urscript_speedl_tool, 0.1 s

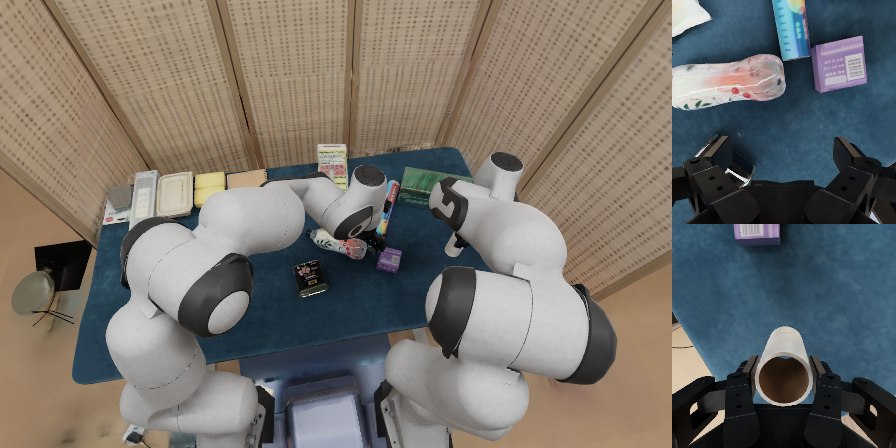R 375 931 525, -1 100 -1, 31 2 95, 42. L 84 961 512, 1 100 0, 88 0 -47, 85. Camera 1133, 1 85 52, 100 -1 0

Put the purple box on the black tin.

speedl(in_tool([-0.031, 0.005, -0.001, 0.00, 0.00, 0.00]), a=5) # right
rq_move(248) # right
speedl(in_tool([0.075, 0.117, 0.080, 0.01, -0.04, -0.32]), a=5) # left
rq_move(0) # left
